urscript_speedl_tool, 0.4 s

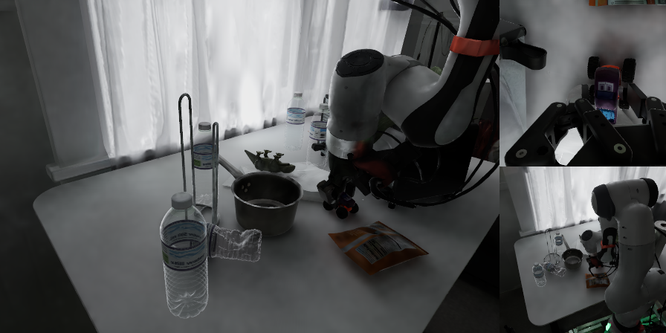R 229 373 624, 17 92 35, -80 34 -50, 48. Camera 412, 2 43 90, 100 -4 0

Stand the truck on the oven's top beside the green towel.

speedl(in_tool([0.000, -0.001, 0.001, 0.01, 0.00, 0.00]), a=5)
rq_move(232)
